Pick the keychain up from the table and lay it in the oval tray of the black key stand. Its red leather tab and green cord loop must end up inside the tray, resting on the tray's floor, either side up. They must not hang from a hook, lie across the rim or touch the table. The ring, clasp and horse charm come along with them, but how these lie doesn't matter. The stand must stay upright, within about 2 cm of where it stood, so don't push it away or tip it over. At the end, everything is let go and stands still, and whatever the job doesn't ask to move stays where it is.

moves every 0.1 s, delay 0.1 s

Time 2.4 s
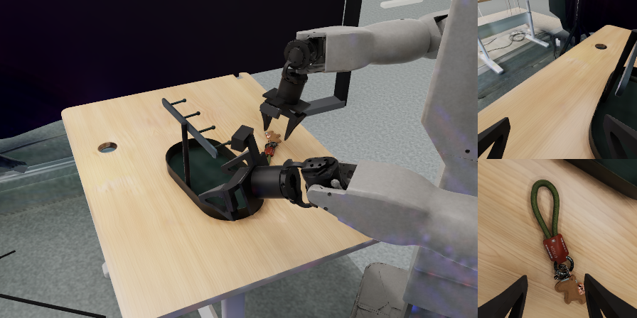C537 R524672504479597493415485550054e638626542 L488647424415535539542502591089e635636362

R494501494502492495500
R499504494503490493500
R498505496503490492500e480498499
R494503500504491493500e479498498
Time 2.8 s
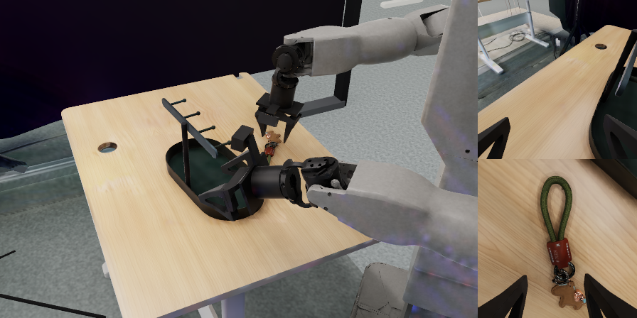C537 R523675503491600497407493535054e628625544 L488647424415535539542502591089e635636362

R495504497504490493500
R496504496503490493500
R497501497501494496500
R497499500
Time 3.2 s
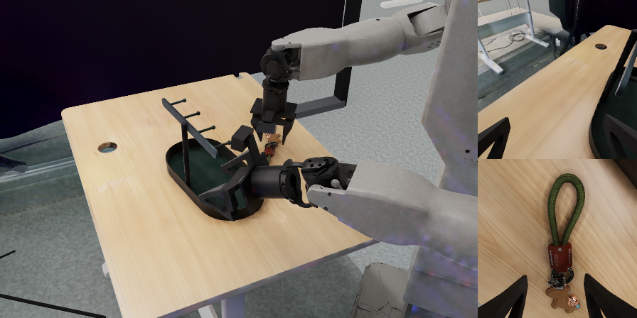C537 R521677502500600500403500524054e622624544 L488647424415535539542502591089e635636362

R500499499
R501500498
hold
R501500498
hold
R500503498500498500500
R498505497500496500500
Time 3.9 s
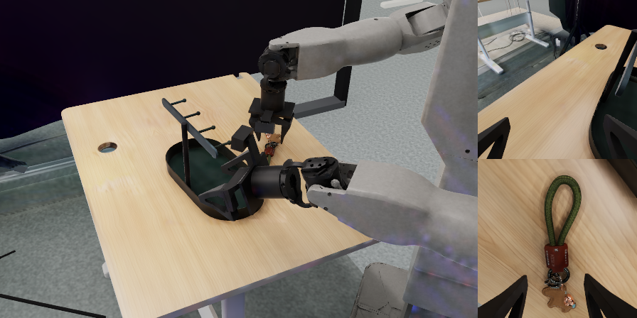C537 R521676502500600500403500524054e621623543 L488647424415535539542502591089e635636362

R498505497500496500500
R498506496500497501500
R497506497500497501500e495494506
R498506498e494493508
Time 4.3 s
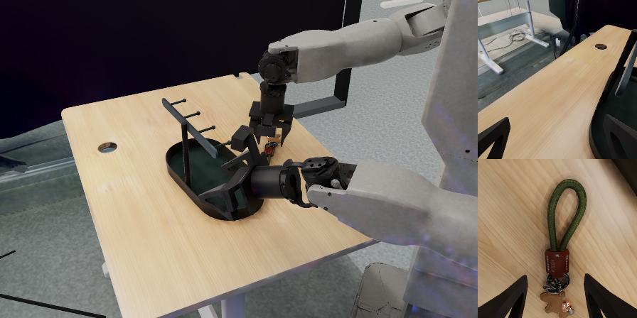C537 R521679500500600500402500518054e620623543 L488647424415535539542502591089e635636362

R498504501
R495503504500500501500
R496504503
R498506501
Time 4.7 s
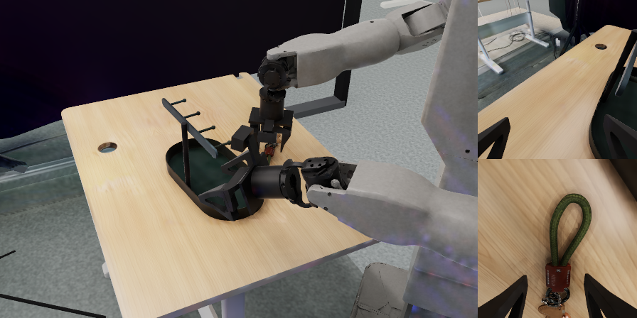C537 R520681500500600500401500516054e619622544 L488647424415535539542502591089e635636362

R499507499e497496504
R499506499e497495505
R499505501
R498506503
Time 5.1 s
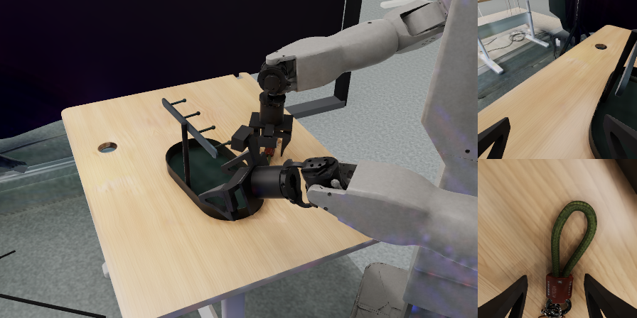C537 R521684499501600499401501515054e618622545 L488647424415535539542502591089e635636362

R498506503
R499506501
R499507500
R499509500
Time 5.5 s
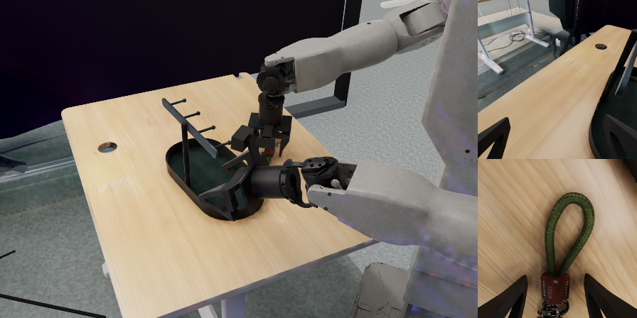C537 R520685500500600500401500516054e618622544 L488647424415535539542502591089e635636362

R500500500
R500500500500500500500
hold
hold
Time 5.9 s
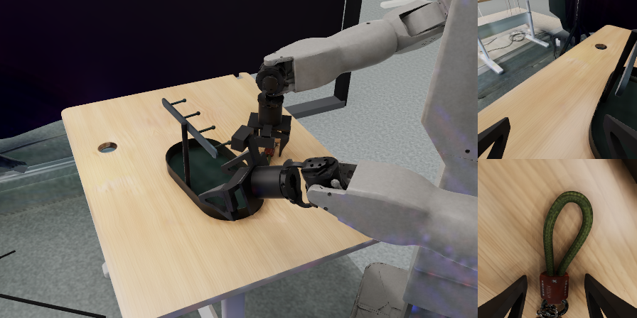C537 R520685500501600499401501516054e618622544 L488647424415535539542502591089e635636362

R500501500500500500460
R500500500500500500460
R499500500500500501472
R499500500500500501488
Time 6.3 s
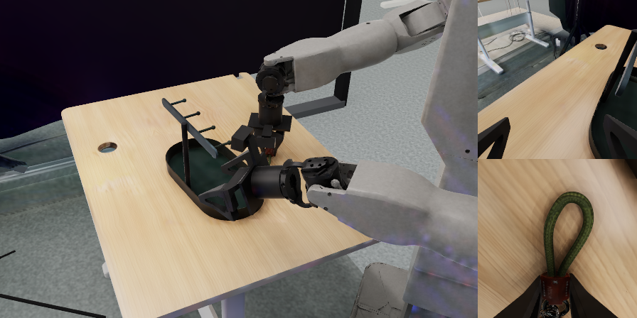C537 R520685500502600499401502516025e618622544 L488647424415535539542502591089e635636362

R498500500500500501488
R499500500500500501488
R496482500500496503490
R493464501501492504490
R489452501501488506490
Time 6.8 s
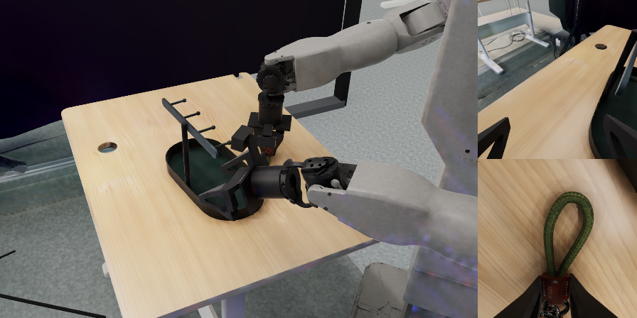C537 R520683499499600499401500513025e617621545 L488647424415535539542502591089e635636362

R483449506501487507490
R479454508501486508490e486475522
R478460506500485508490e485475521
R475466507500484508490
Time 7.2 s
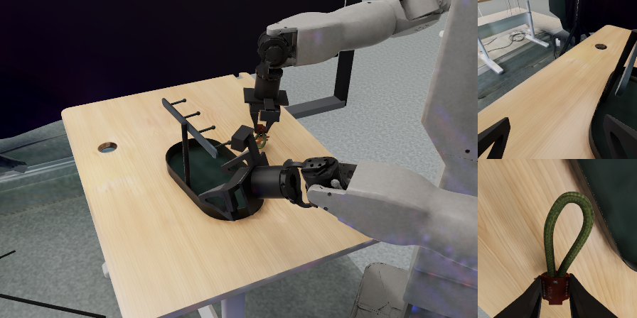C537 R513665499490599498401490493025e614615552 L488647424415535539542502591089e635636362

R475472506500485508490
R475480505499485507490
R475484505498485506490
R484490506499492504490
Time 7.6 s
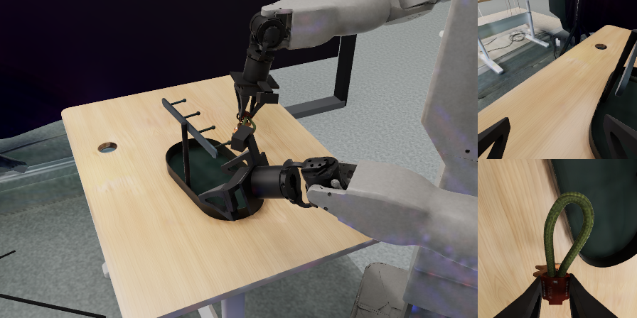C537 R504656500480598492407478470025e610609555 L488647424415535539542502591089e635636362

R484492505499493504490
R484494503499490504490
R483494503499490503490
R489495504500496502490
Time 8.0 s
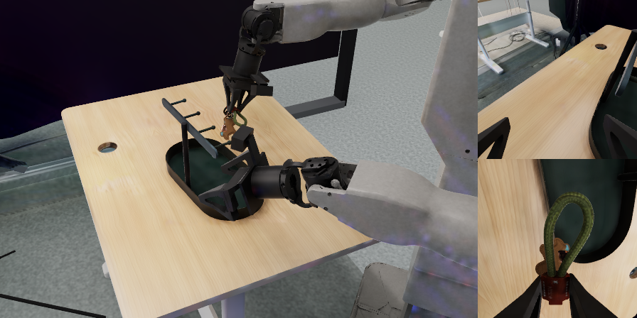C537 R496654502474596487414471457025e608607556 L488647424415535539542502591089e635636362

R491497503500497502490
R492499501499495501490
R491498501499495501490
R491497502499496501490
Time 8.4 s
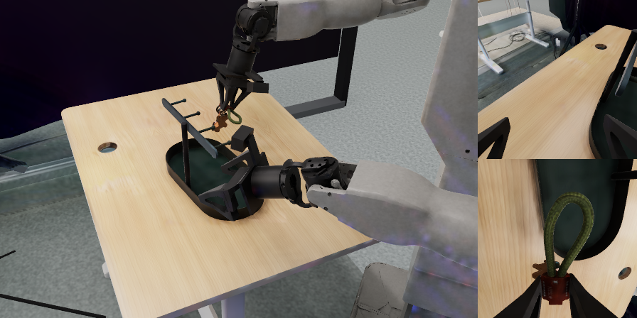C537 R493654503473595484418468453025e606607556 L488647424415535539542502591089e635636362

R492497501499496502490
R492497501499496502490
R493498502500496501490
R495498502
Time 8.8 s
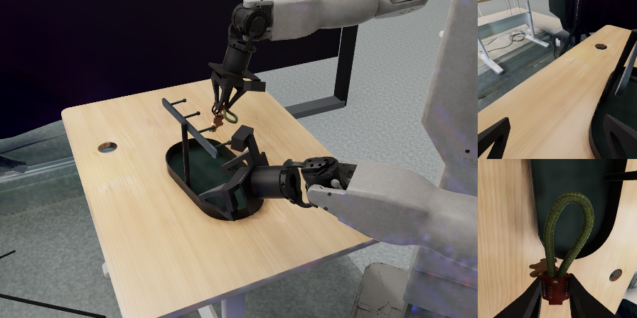C537 R490653503471594481421466449025e605606556 L488647424415535539542502591089e635636362

R497497501
R499497500
hold
hold
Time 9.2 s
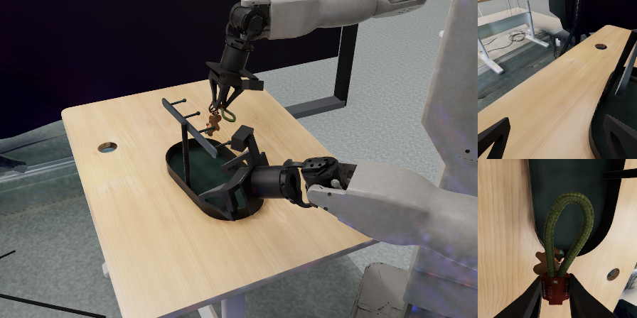C537 R489653503471594481422465448025e605606556 L488647424415535539542502591089e635636362

hold
hold
hold
hold
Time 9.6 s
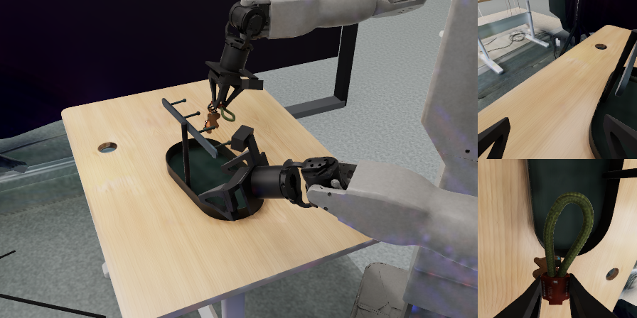C537 R489653503471594481422465448025e604606556 L488647424415535539542502591089e635636362

hold
R487502492498500502490
R475504483497500505490
R476503482497500505490
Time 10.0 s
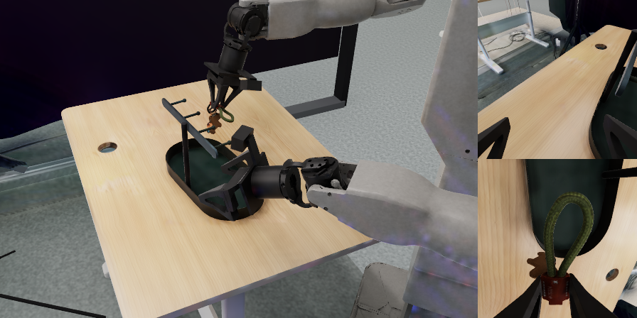C537 R484654502469593480422463449025e602607554 L488647424415535539542502591089e635636362

R486513485498499503490
R491524489
R501532486501501499490
R511532480502501496490
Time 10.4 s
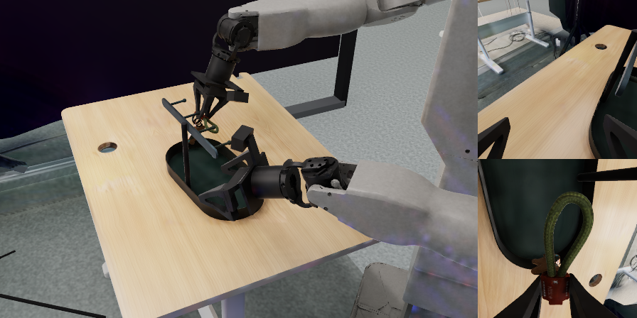C537 R479659496466591478424460449025e598610549 L488647424415535539542502591089e635636362

R515530473502500495490
R514526471503500495490
R510517479502500496490
R511518481502500495490
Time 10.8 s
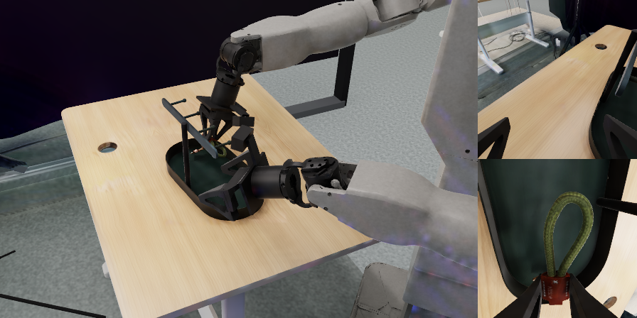C537 R485669485472594481422466447025e597613544 L488647424415535539542502591089e635636362

R512522480504501494490
R507516485503501496490
R509516484503500496490
R511517480503500496490
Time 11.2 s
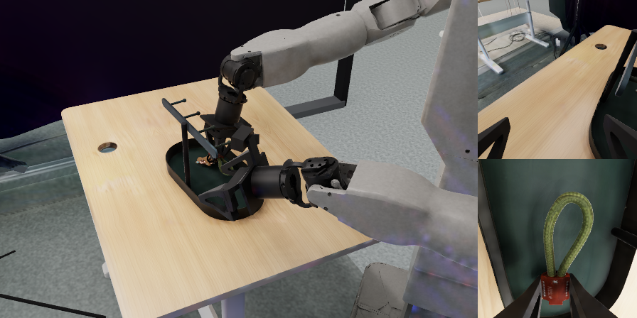C537 R488675481478596485420473446025e596615540 L488647424415535539542502591089e635636362

R508514484502500497490
R509512484501500497490
R510513486501501497490
R510514487e503510488
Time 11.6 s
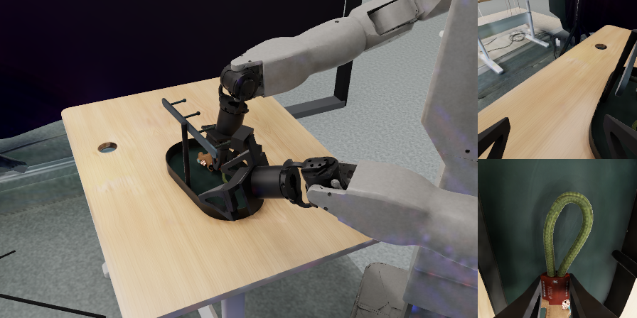C537 R490677475481597488419478445025e594617537 L488647424415535539542502591089e635636362

R510514489501500498490e504509489
R509512492
R506507494
R504504495501501499490
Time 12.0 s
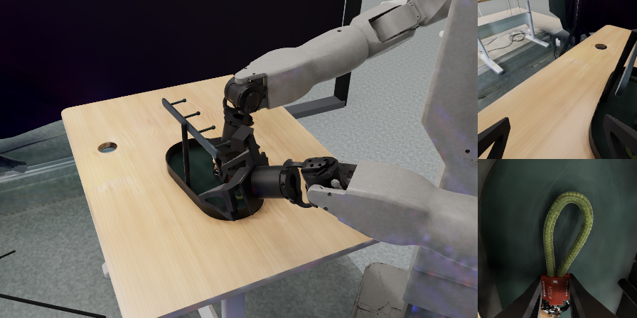C537 R494682470484598488419480445025e595620533 L488647424415535539542502591089e635636362

R505504495
R504504493
R504504495
R504504496
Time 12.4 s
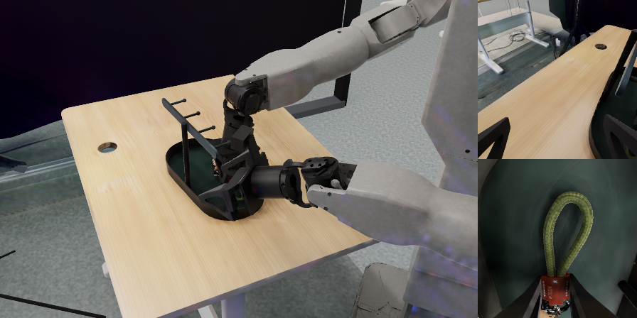C537 R494682469484598490418481445025e594620532 L488647424415535539542502591089e635636362

R503503498
R502503499
R502502500
R501502500
R501502500
R501502500
hold
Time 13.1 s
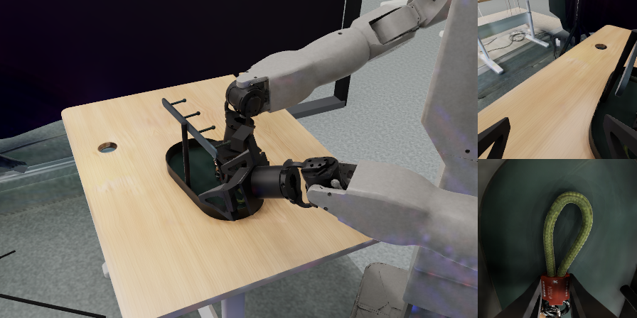C537 R495683468484598490418481446025e595621532 L488647424415535539542502591089e635636362

hold
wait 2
R500500500501500499519
R501500499501500499519
R500499499500500500514
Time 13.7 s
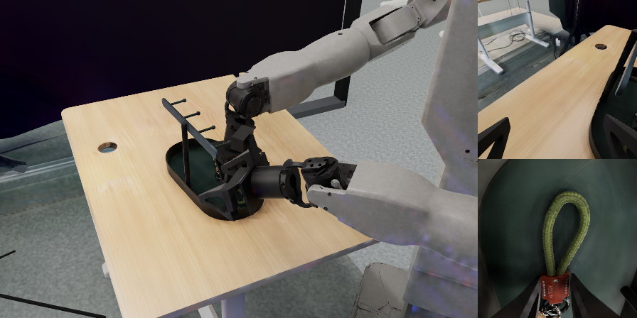C537 R495683468484598490418481446034e595621532 L488647424415535539542502591089e635636362

hold
hold
hold
hold
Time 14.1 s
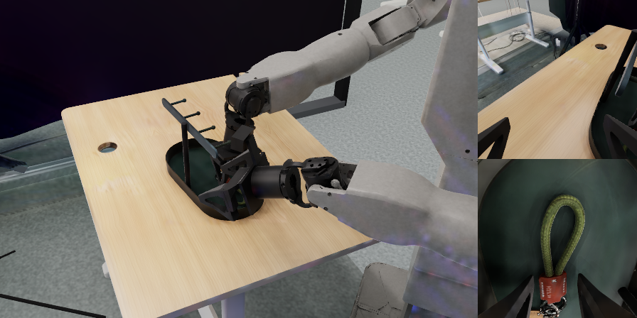C537 R495683468484598490418481445042e595621532 L488647424415535539542502591089e635636362

R503486502499500502500
R505471503498500503500
R511462509497500504500
R514461518498500504500
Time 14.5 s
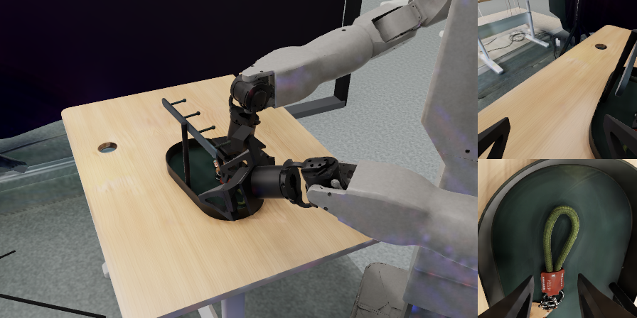C537 R498674466481597487420477445042e598619536 L488647424415535539542502591089e635636362

R523465525499501503500
R529469528499501502500
R519482518
R508496510
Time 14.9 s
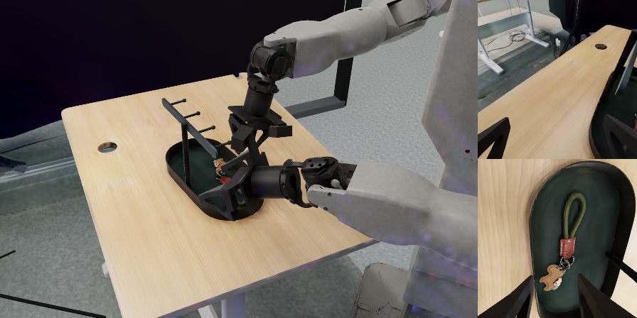C537 R507662476478596485420473446042e605616545 L488647424415535539542502591089e635636362

R500501503
R499499498
R499499499
R499499499
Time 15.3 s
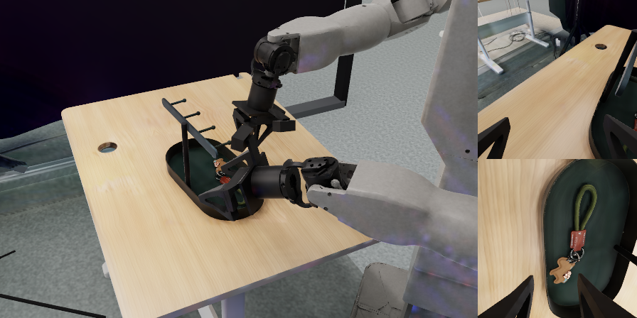C537 R507663477479597486420474446042e607616547 L488647424415535539542502591089e635636362

R499499499
hold
hold
hold
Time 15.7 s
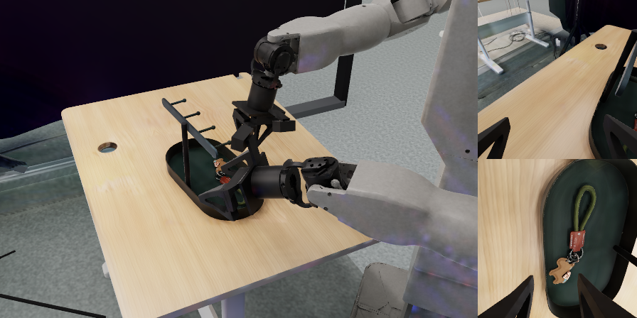C537 R506663477478597486420474446042e607616547 L488647424415535539542502591089e635636362

hold
hold
hold
hold
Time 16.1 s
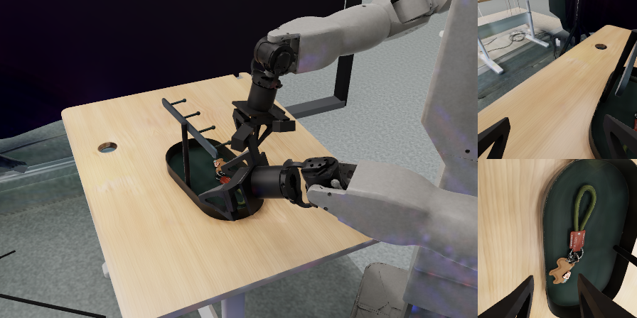C537 R506663477478597486420474447042e607616547 L488647424415535539542502591089e635636362

hold
hold
hold
hold
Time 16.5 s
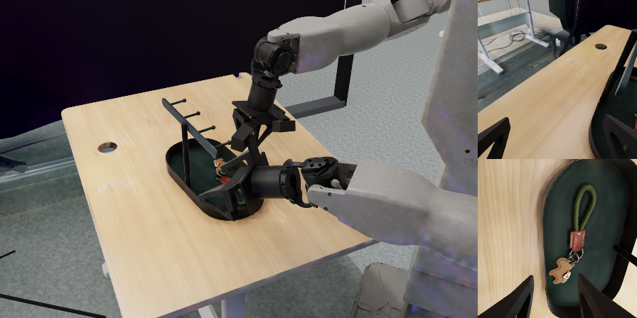C537 R506663477478597486420474447042e607616547 L488647424415535539542502591089e635636362

done
